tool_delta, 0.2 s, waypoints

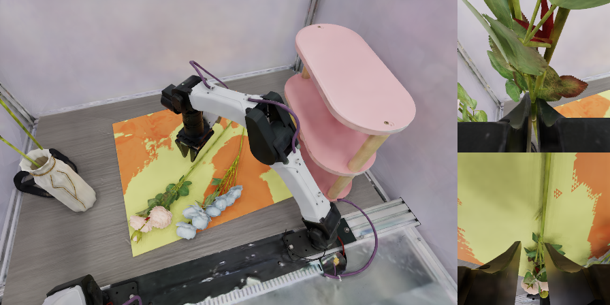R -130 671 457, -3 100 2, 85 4 -53, 28. L -416 242 351, -13 -10 99, 97 20 15, 2. Camera 736, 0 82 57, 100 0 0

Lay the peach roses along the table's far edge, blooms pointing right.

R500513504494499501500 L500500500500500500498
